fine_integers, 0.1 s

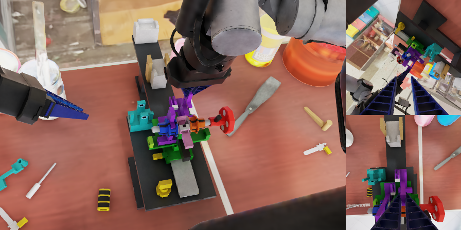R 421 -31 280, 26 0 -97, -3 -100 -1, 9. L 372 197 342, -18 -78 -60, 80 23 -55, 29. Camera 38 198 856, 49 -26 -83, -28 -95 14
42119,-3057,27998,-31111,533,-4104,909,37187,19678,34184,12912,22469,-12474,2922

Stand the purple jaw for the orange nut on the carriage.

41533,-2946,27842,-31097,603,-4122,0,37201,19647,34196,12915,22466,-12474,2883
